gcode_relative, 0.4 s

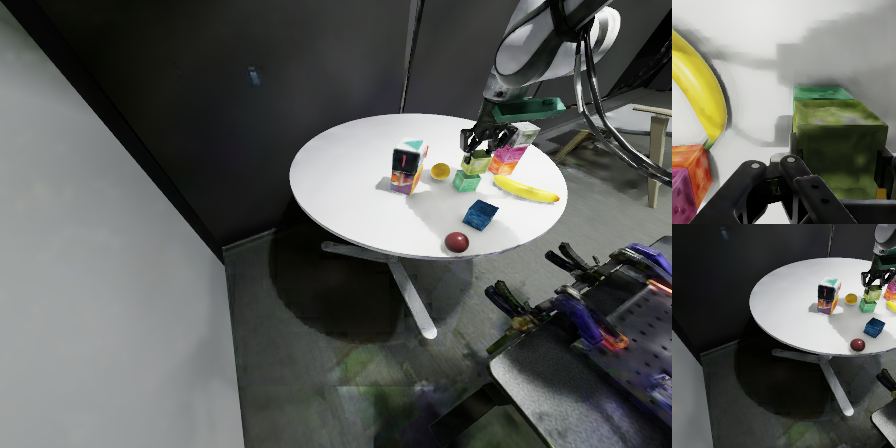R 573 -94 104, -1 -1 -100, 41 91 -1, 49. Camera 222 510 455, 65 -25 -71, -43 -90 -8

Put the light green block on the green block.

G91 G1 X0.1 Y0.1 Z0.0 A0.1 B0.1 C0.1 S8.3
